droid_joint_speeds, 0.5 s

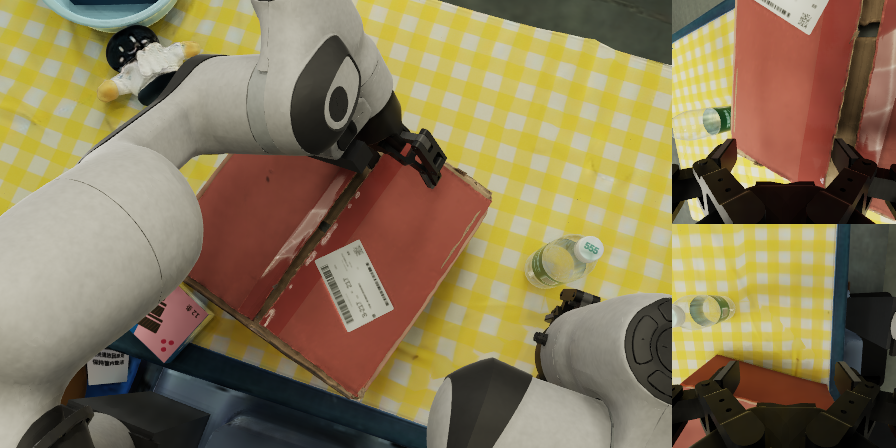R joints 1 -40 0 -153 -1 113 46, 337 -250 309, 0 -2 -100, -100 -1 0, 85. L joints -40 11 22 -117 -42 121 150, 512 -34 227, -15 -49 -86, 12 86 -50, 85. Camera 248 -42 1102, 19 7 -98, 35 -94 0

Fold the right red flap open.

[0.00, 0.00, 0.00, 0.00, 0.00, 0.00, 0.00, 0.00, -0.05, -0.09, -0.01, 0.06, 0.09, -0.07, -0.17, 0.00]
